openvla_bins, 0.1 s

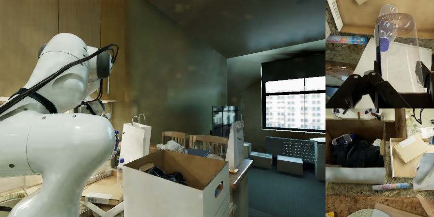R -328 241 1016, 40 87 28, -78 15 61, 58. Camera 514, -1 -100 0

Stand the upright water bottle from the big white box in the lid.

125 134 132 133 127 127 52
